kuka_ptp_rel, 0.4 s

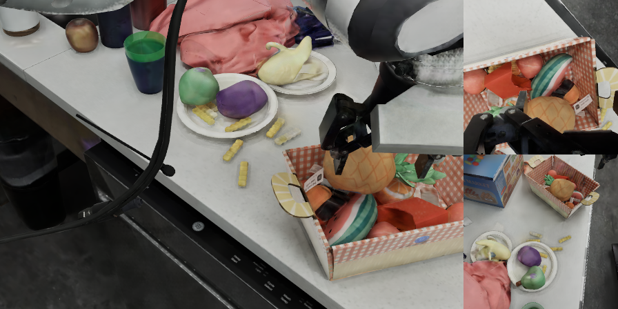R joints -6 18 -16 -97 16 116 -62, 626 -191 188, 9 15 -98, -57 82 7, 87. Camera 154 -315 632, 61 42 -67, 56 -83 0

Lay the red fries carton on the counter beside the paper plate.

PTP_REL {A1 -2.73, A2 7.11, A3 1.90, A4 10.78, A5 0.85, A6 -3.12, A7 -6.71}
